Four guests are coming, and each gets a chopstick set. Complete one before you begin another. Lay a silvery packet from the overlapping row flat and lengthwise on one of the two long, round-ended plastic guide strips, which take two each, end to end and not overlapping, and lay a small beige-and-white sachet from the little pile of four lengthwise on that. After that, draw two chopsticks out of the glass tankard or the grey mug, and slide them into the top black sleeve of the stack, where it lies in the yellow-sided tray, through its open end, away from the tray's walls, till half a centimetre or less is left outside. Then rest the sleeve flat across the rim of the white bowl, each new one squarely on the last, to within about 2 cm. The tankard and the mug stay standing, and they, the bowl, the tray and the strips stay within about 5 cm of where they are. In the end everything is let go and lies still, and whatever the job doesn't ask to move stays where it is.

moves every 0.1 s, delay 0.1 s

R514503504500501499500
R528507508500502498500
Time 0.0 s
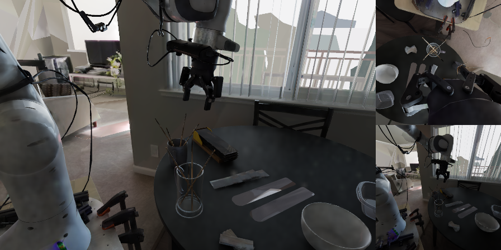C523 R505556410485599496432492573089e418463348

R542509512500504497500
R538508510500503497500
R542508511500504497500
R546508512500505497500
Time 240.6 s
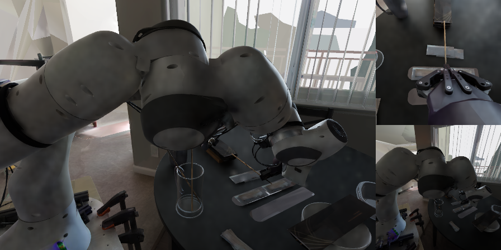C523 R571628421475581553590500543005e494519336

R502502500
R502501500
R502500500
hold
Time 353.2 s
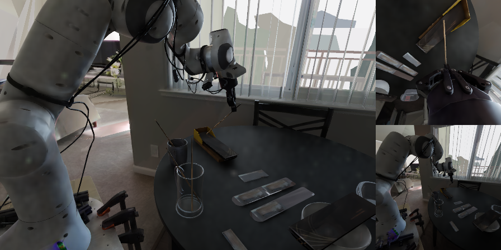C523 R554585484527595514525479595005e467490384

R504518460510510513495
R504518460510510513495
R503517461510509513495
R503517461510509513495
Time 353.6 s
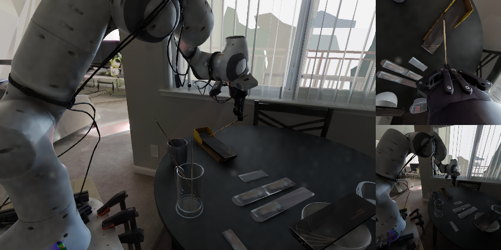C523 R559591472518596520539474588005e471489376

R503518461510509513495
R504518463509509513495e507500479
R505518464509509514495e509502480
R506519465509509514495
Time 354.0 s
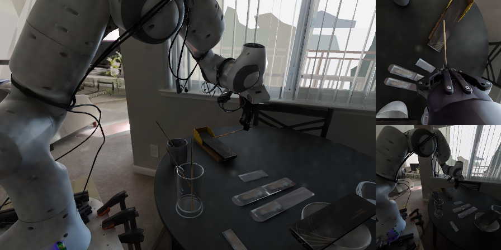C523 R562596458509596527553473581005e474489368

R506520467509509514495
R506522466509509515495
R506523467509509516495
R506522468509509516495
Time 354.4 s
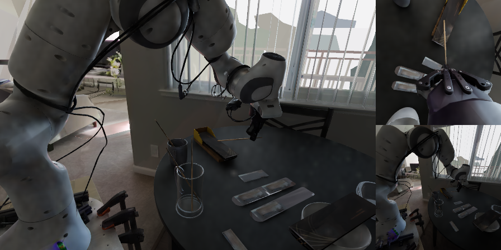C523 R566601446502594533565474572005e477490362

R507522469509509517495
R508521470509509517495
R510520473510508517495
R511521474510508517495
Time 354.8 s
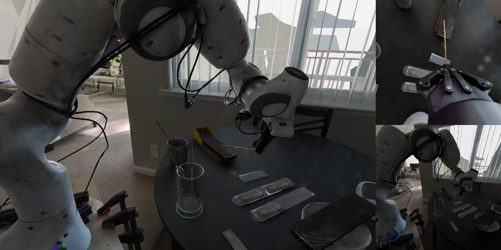C523 R569608432493592538576480562005e482494355

R512522474510508518495
R513522475510508518495
R512523479509507517495
R511523485508507515495e520536494
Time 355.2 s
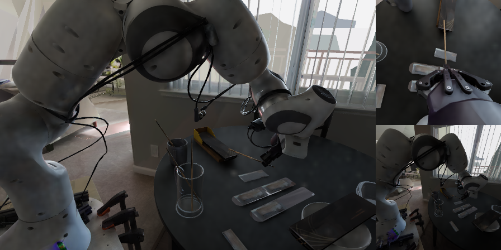C523 R572615421483588545584489553005e486500349

R509522491507505513495e518533499
R507519496506504511495
R506515499505503509495
R504509502504501507495
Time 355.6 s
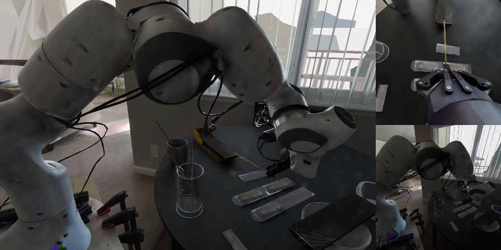C523 R574621415478584550589496546005e490507346

R502507507504500505495
R500506511503500504495
R498507513503500504495
R498508514503499504495
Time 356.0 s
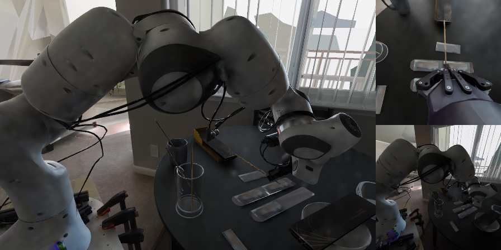C523 R575624414476583551589498545005e492510346

R498508514502499503495
R499508514502500503495
R499506512502500503495
R501504510
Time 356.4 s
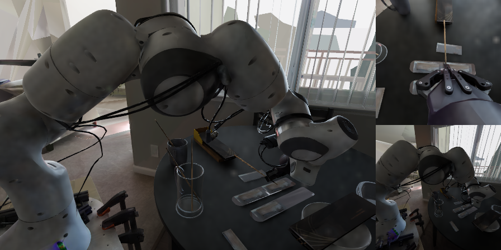C523 R574626416475582551589499545005e492512346

R502503509
R502502508
R502502508
R502502508
R501502507
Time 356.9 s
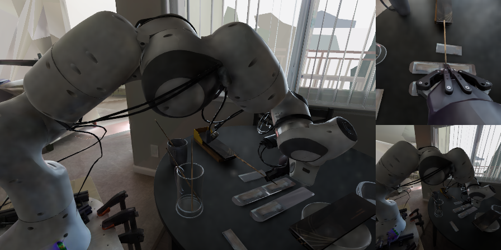C523 R574626417475582552589499545005e493512347

R500502505
R500501502
hold
R500499498
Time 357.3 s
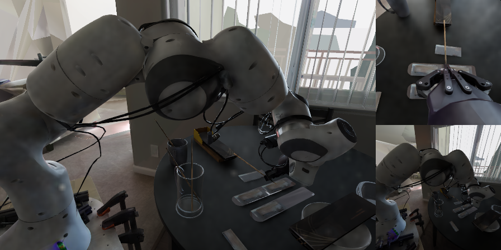C523 R574627419473581553589500545005e493514348

R499499498
hold
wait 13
R500503500
R500507500
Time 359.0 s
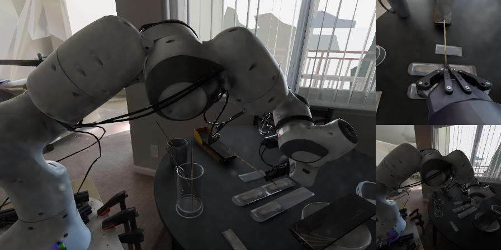C523 R574627418473581553589501545005e494514348

R500510500499500499495
R501512501
R503511501
R503512502
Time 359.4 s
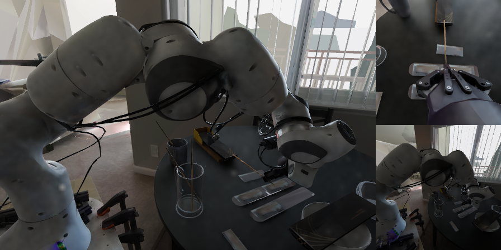C523 R573628418472580552589502545005e494514348

R504513504
R503512506
R503511507
R504510507
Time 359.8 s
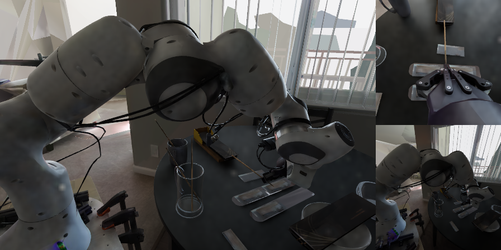C523 R572629418472580552589502545005e494514348

R505508506
R506508505
R506507504
R506507504
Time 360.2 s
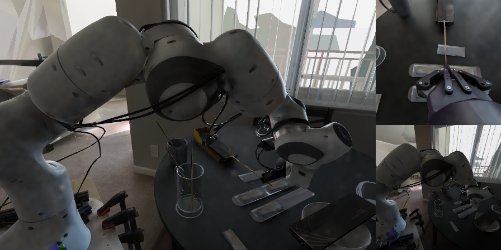C523 R572630419472581552589502545005e494515348

R505507504
R504505503
R504503501
R504501500
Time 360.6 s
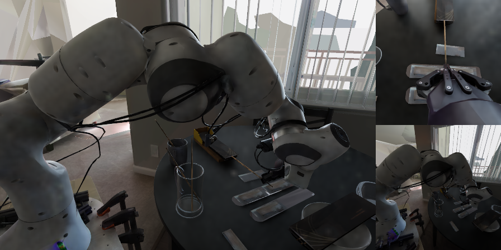C523 R572631420473581552589501545005e494515349

R504500498
R503500498
R501500498
hold
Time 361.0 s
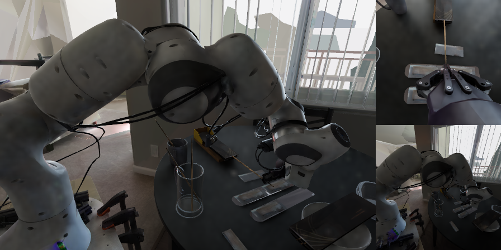C523 R573631420474581553590500544005e494516349

hold
R498500499
hold
hold
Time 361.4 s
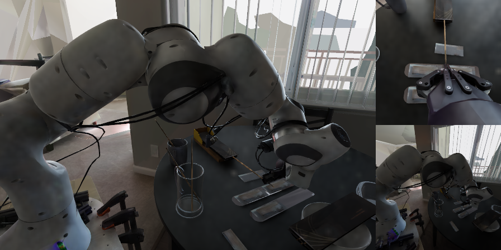C523 R573632420474581552589500545005e494516349

hold
hold
hold
hold
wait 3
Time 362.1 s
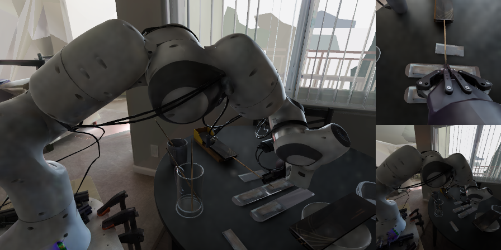C523 R573632420473581552589500545005e494516349

R499501501
R499501502
R499501502
R499501502
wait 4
R499502501
R499503502
R499503502
R500502501
hold
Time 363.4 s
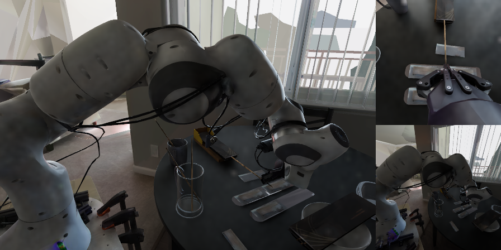C523 R572632421473581552589501546005e494516349

hold
hold
R501501500
R501502501
R501502501
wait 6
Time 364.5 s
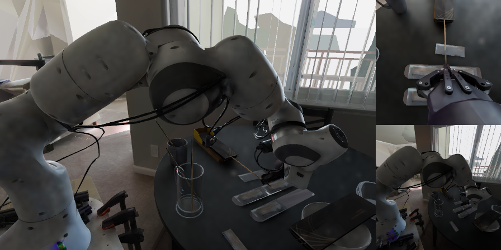C523 R573633421473581552589500545005e494517350

hold
hold
R499500501
R498501502
R498501502
R498501502
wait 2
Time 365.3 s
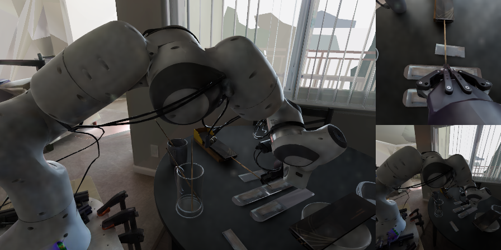C523 R572633421474581552589500545005e494517350

hold
hold
R500499501
R499499502
R499499502
R499499502
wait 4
R499498502
R499498503
R498498504
R497497504
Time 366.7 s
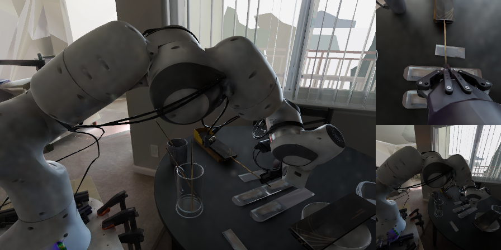C523 R572633422473581552589500545005e494517350

R498498503
R498498501
R499498500
R499498499
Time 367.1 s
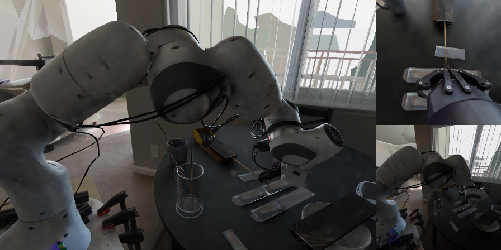C523 R571633424473581552589500545005e494517351

R499497499
R499497499
R499497499
R499498499
R499498499
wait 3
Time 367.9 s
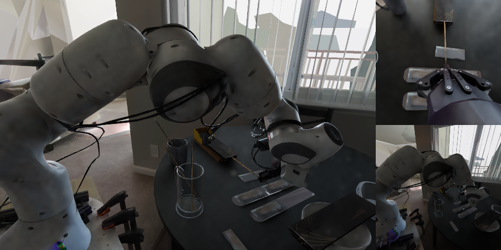C523 R571633424473581552589500545005e494516351

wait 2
R500500501
R498499504
R496499509
R493498515
R491498520
R490498523
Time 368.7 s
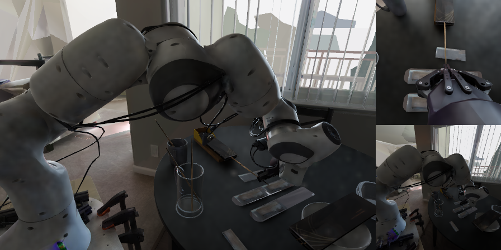C523 R570633425473581552589501545005e494515351

R491499523
R492499520
R494499517
R496499511
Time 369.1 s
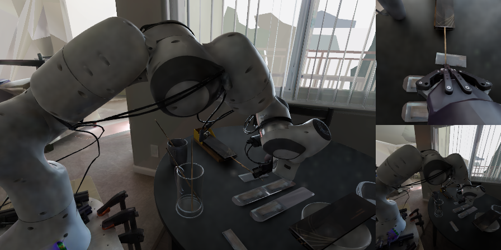C523 R567633431473582551589501545005e493515353

R497499510
R497499510
R497498512
R496498514
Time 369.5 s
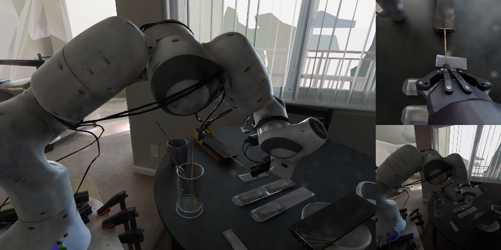C523 R566633432473582551589501545005e493514354

R497498512
R498498509
R499499506
R500499505
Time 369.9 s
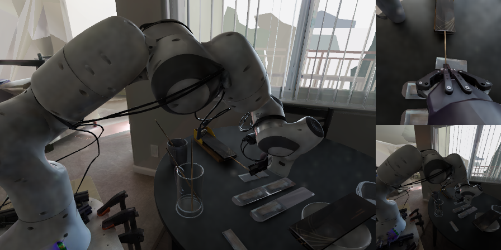C523 R565633435473582551589501545005e493514355

R500499504
R500499503
R500499502
hold
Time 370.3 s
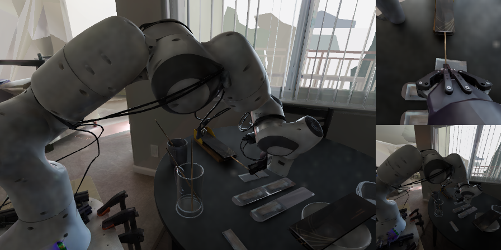C523 R565633436473581552589501545005e493514355

hold
hold
R500500500500500500519
R501500499500500500519
R505502490496500497518
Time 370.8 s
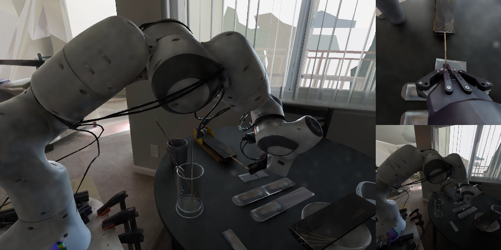C523 R565632436474581552589500545011e493514355

R510504480491500495509
R512506471487500494500
R512506467485499494500
R509505473487499495500
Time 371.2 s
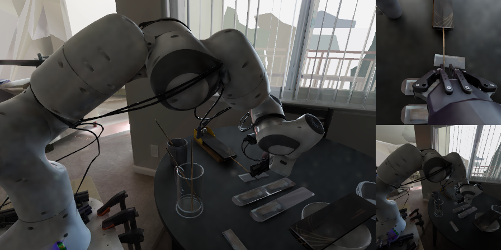C523 R568633432477585548590499544024e493513356

R507505476488499495500
R505506478489499496500
R504507479490498496500
R504506481491498497500
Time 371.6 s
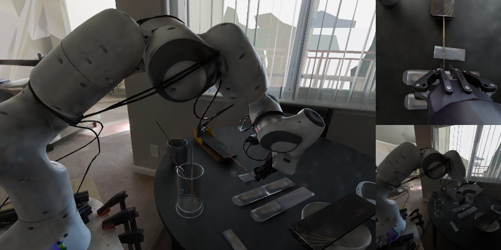C523 R571634426482590540590499543024e491510358

R503505482491498497500
R502505485493499498500
R500507490494499498500
R498510494496498499500
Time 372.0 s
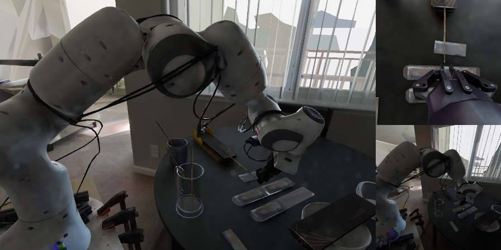C523 R572634423484592535590499543024e491510359

R497512496496498499500
R498510496496498499500
R499509495497498499500
R500508495497498500500
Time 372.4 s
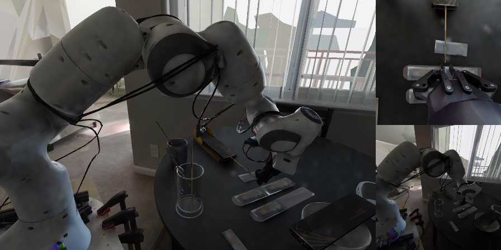C523 R572635423484592535590499543024e491510360

R500507495497498500500
R501507495497498500500
R500507495497498500500
R500506496
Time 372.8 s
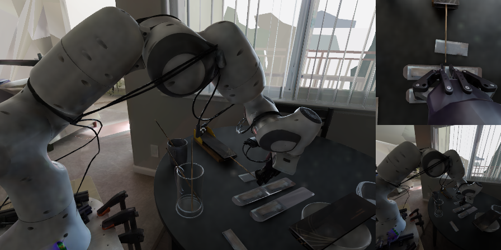C523 R572636422484593533590499544024e491510360

R500505498
R500504500
R501503500
R502501501
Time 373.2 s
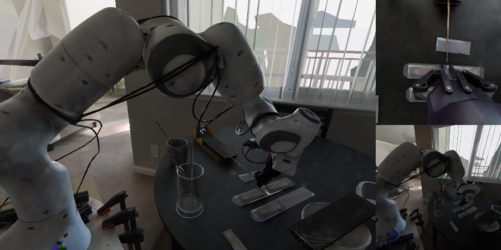C523 R571637421484594532589500545024e491510360

R503500501
R502499501
hold
hold
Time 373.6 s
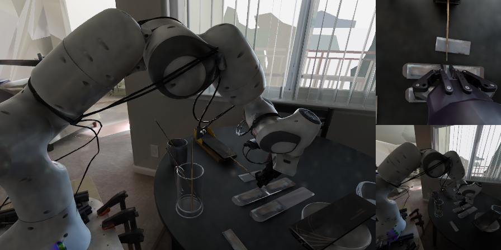C523 R572637422484594532589500545024e491510360

hold
hold
hold
hold
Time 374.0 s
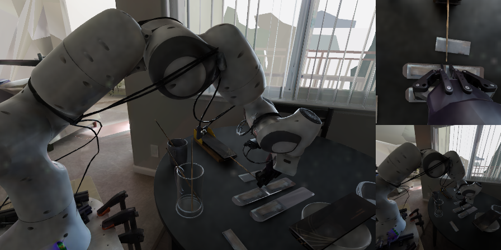C523 R572637422484593532589500545024e491511360

R499500503500500500476
R497500506500500500476
R496500510500500500479
R495500512500500499489
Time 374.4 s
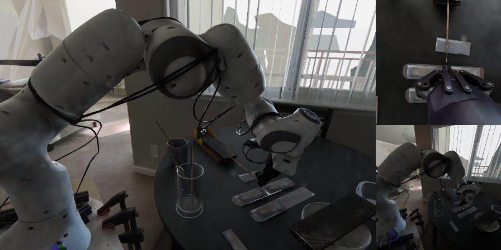C523 R571637422483593532589501545007e491511360

R494500514
R493500515
R493500516
R492500517
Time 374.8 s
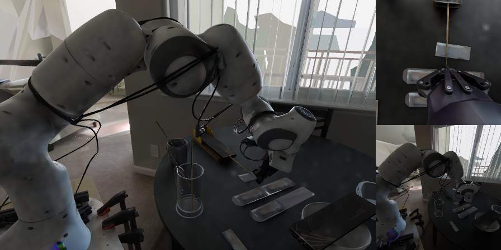C523 R569637426483593531589501546000e491511362

R492500517
R492500517
R492500516
R493500514
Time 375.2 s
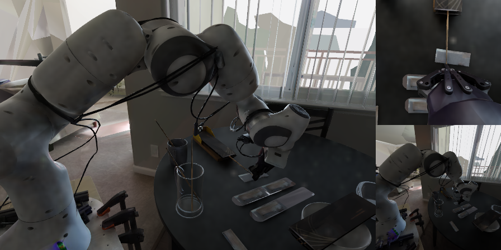C523 R567637431482594531589502546000e490511365

R493500511
R494500509
R494500509
R495500508500501498500
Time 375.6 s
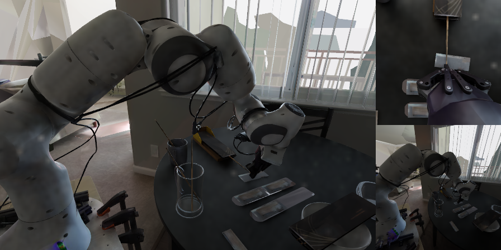C523 R566637435482594530589502546000e490511366

R495499508499501497500
R495499508498501497500
R496499505499501497500
R498499501499501497500
